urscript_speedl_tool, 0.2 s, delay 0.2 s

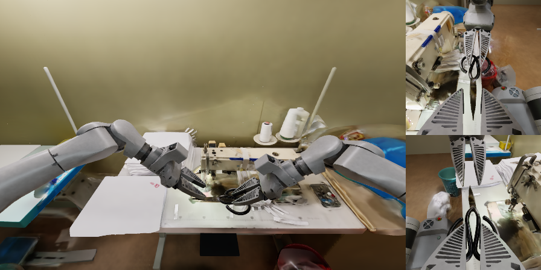R 121 523 390, -70 71 9, 12 0 99, 29. L -7 489 399, 71 70 -1, -2 0 -100, 38. Base. Camera 663, 0 53 85, 100 1 0

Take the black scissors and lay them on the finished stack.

speedl(in_tool([0.000, 0.000, 0.000, 0.00, 0.00, 0.00]), a=5) # right
rq_move(255) # right
speedl(in_tool([0.000, 0.001, 0.121, 0.00, 0.00, 0.00]), a=5) # left
rq_move(171) # left
set_base([0.000, 0.000, 0.00])
